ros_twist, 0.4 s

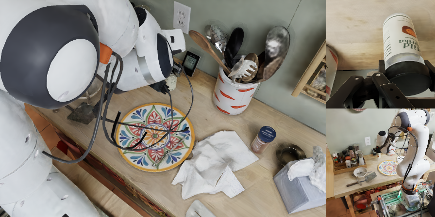R 552 91 126, 46 -3 -89, 5 100 0, 50. Camera 15 -271 821, 46 34 -82, 60 -80 1

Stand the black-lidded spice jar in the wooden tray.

twist: {linear: {x: -0.005, y: 0.004, z: 0.003}, angular: {x: 0.00, y: 0.00, z: 0.00}}
gripper: {position: 0.009}
